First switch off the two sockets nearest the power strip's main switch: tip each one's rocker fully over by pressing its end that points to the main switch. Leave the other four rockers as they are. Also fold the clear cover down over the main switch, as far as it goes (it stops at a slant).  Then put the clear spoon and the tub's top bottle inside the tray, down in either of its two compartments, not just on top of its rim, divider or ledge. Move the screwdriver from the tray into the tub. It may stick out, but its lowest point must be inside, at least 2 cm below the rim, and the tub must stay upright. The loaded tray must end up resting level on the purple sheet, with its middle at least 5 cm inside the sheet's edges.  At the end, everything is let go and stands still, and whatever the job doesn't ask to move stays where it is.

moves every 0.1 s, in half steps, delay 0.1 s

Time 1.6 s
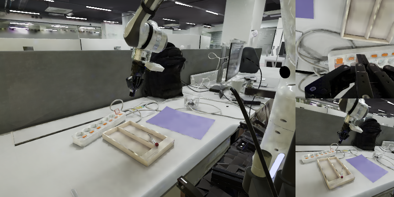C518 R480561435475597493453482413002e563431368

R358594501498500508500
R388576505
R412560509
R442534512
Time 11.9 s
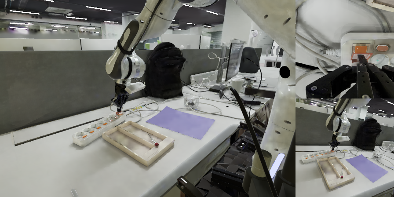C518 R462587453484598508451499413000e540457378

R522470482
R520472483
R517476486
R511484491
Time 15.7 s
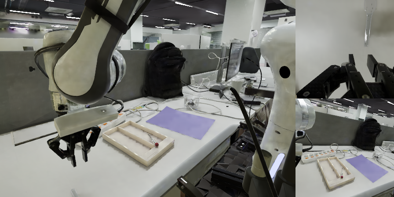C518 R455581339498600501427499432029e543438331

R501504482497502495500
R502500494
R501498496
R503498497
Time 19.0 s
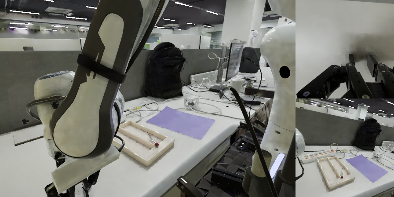C518 R459602327503600500430502429027e533450327

R489426515500500500484
R478394531499502502495
R455380566501502502525
R436382593501502504520
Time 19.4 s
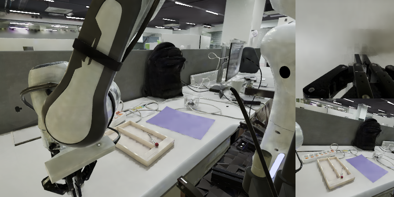C518 R456595328502600499430501429011e535447329

R428414606501502504517
R426448607501502502507
R441480583
R451500558
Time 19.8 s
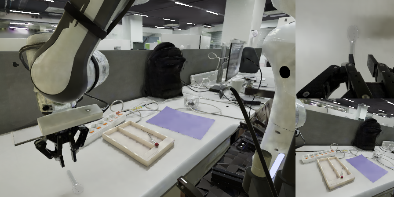C518 R445582344500600499428499431029e537444335

R468510528
R480512511
R489510501
R494504500
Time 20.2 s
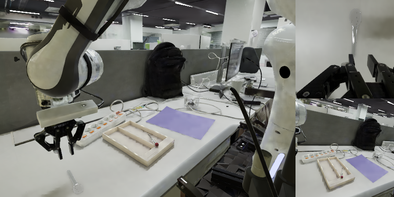C518 R441582349500600499427500431029e535447337

hold
hold
hold
hold
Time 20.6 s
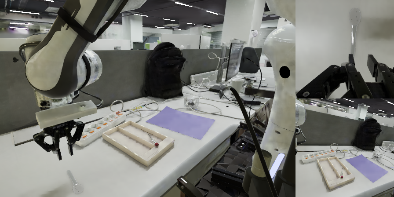C518 R440582349500600499428500431029e534447337

hold
hold
hold
hold
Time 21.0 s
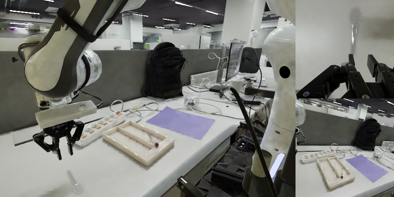C518 R440582349500600500428500430029e534447337

hold
hold
R506522494
R512544487
R521574479499500502500
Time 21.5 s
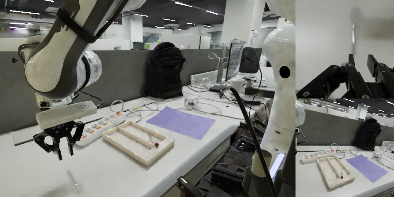C518 R440583349501600500428501430029e534447337

R525596474
R522586477498500506500
R517568480498502506500
R509542484496502507500
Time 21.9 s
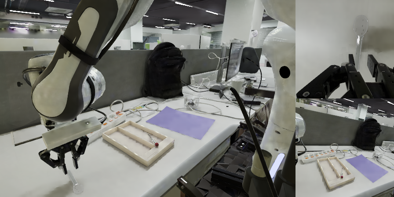C518 R444596347502600502430503429029e530453335

R504524487496502507500
R504516487496502507500
R504516487496502505500
R503518489496502505500
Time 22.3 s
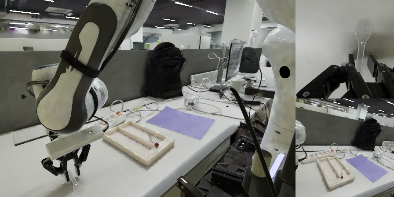C518 R444600347502600502430503429029e529456335

R502520488496504505500
R501516490496504507500
R499510489496504507500
R497506489496502507500
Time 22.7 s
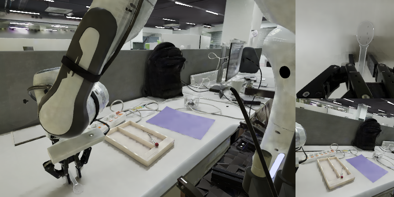C518 R445603347502600502430503429029e528457335

R499506489496502505500
R499506489496502505500
R499506489496502505500
R503506490496502505470
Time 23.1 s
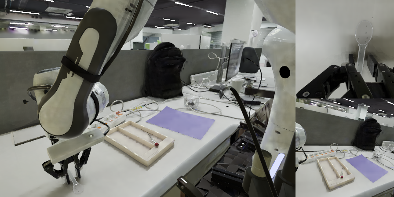C518 R445603346501600502430502429029e528457335

R506506494497502503470
R509504499498502501474
R512504502498502499485
R513504504498500499488
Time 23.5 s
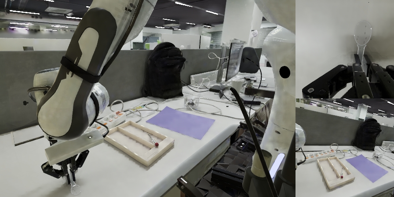C518 R443603345499600501429500430011e528457335

R513504504498500499488
R513504504498500499488
R513504504
R513504504
R513504504
R513504504
R513504504
R513504504
R513504504
R513504504
R513504504
R513504504
R513504504
R513504504
R513504504
R513504504
R513504504
R513504504
R513504504
R513484504
R514466502
R519430508
R523394513
R551380539499498498490
R581380562499494496490
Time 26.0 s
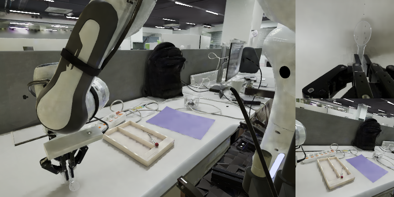C518 R442597345497600500429498430011e530453335

R617398590500492494490
R641414608500490494490
R654432614502490494490
R655442616501490496490
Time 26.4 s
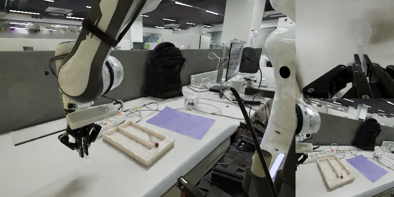C518 R454586358498600499430498428011e539442340

R652454613502490499490
R648464612502490499490
R636472602502490501490
R625478592502492501490
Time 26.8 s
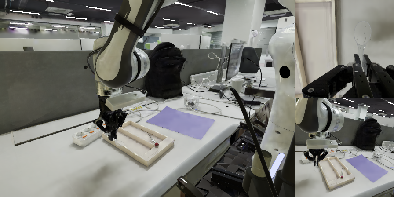C518 R471582374500600499432499426011e548434346

R596480569502492501490
R573480547502494501490
R543480524
R525478508
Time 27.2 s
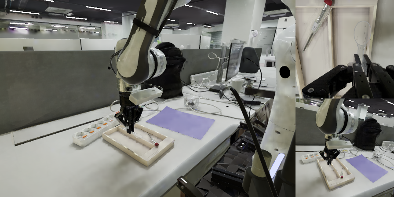C518 R487583388500600500434500425011e554431351

R514478502
R510478501
R510480501
R510480501
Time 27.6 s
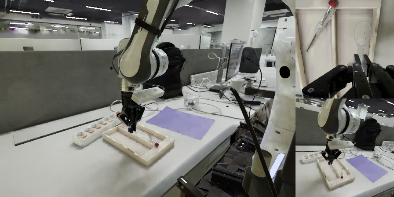C518 R488582388500600500435500424011e555430352

R510482501
R508486502
R506492502
R503498503
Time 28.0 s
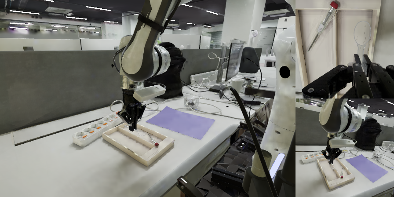C518 R489580388499600500435500424011e557429351

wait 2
R498504499
R498504499
R498504499
R498504499
R498504499
R498504499
R498504499
R496524499
R497544497
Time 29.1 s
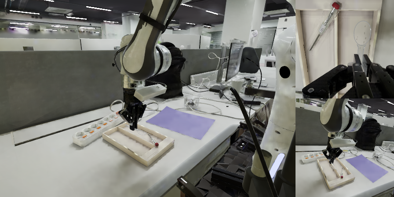C518 R490580388499600500436500423011e557429351

R493572496
R487596494498500501490
R483594493
R480586498
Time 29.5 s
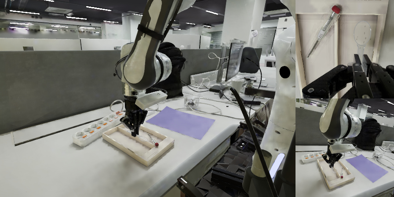C518 R491586388501600501436501423011e554431352

R478570504
R477558506
R478538504
R480524504
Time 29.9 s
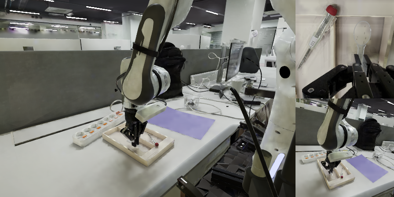C518 R491598387502600500436501423011e545438355

R480512502
R482506503
R483504501
R485504502
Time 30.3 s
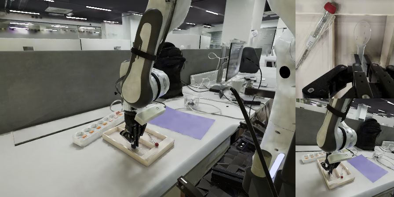C518 R490600387502600500436501423011e544440356

R487504502499500504514
R493504502499500502513
R496504501499500502513
hold
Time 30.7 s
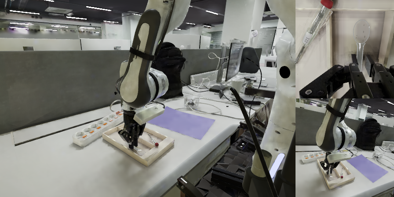C518 R489600387500600499436499423022e544441357

hold
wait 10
R502476501
R502454501
R506416506
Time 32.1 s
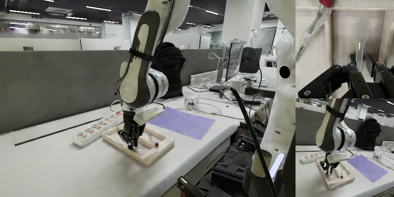C518 R488600387499600499436499423024e544440357

R515382511
R550380540499478496500
R582388567500458494500
R613410595500444494506
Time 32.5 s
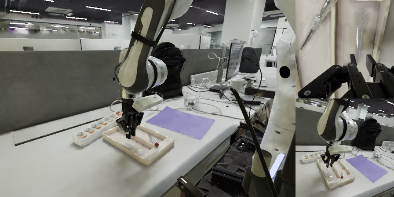C518 R487588392497600500440498420024e551434356

R632426617500436494506
R637436627500432494508
R635440627499430496500
R630442623499428496506
